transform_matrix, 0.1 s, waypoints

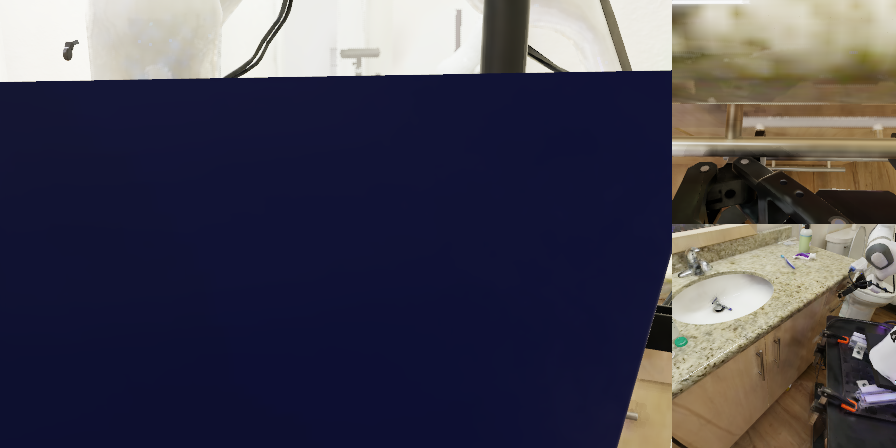R 513 89 -125, 32 51 -80, 84 -54 -1, 88. Camera 57 -594 232, 19 96 -23, 98 -20 0
matrix: 0.442 0.839 0.318 0.513 0.668 -0.544 0.508 0.089 0.599 -0.012 -0.801 -0.125; gripper: 0.088

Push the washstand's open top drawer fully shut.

matrix: 0.423 0.844 0.331 0.533 0.666 -0.537 0.518 0.109 0.615 0.001 -0.789 -0.123
